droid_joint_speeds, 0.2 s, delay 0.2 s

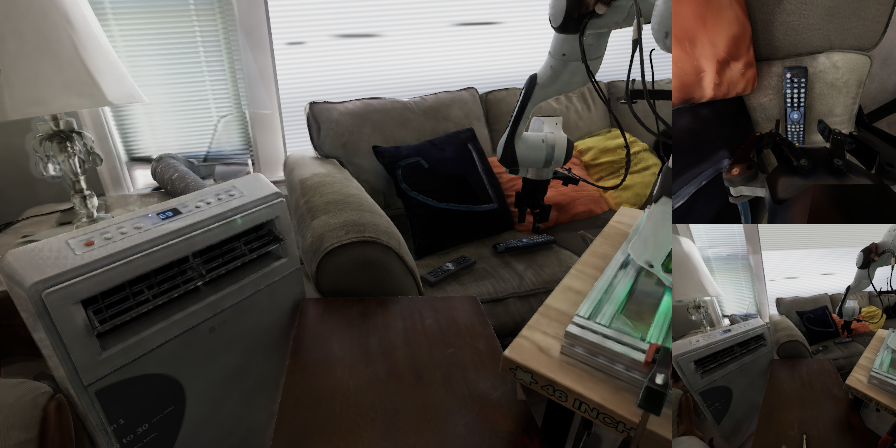R joints -46 69 -4 -93 13 162 -115, 370 -477 -45, -2 0 -100, -83 56 2, 68. Camera 2 691 524, 66 -60 -44, -69 -72 -6

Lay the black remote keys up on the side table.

[-0.01, 0.00, 0.01, 0.00, -0.01, 0.02, -0.03, 0.23]
